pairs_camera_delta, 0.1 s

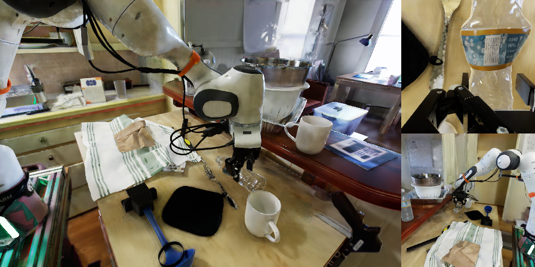R 139 134 649, 8 84 54, 78 -39 49, 61. Camera 483, 3 -88 -47

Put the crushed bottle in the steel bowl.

position x=-1 y=-70 z=-31 rotation rx=+1.1 ry=+0.7 rz=-1.5 grip=-40
